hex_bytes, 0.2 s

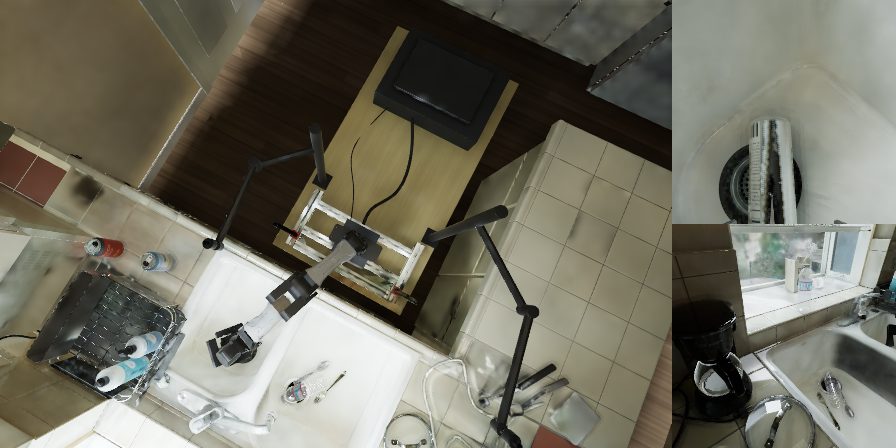R -372 1312 -257, -57 77 -27, -36 6 93, 74. Camera 1233, 0 99 15, 100 0 0

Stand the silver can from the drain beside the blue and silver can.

8337E27E180981681700B
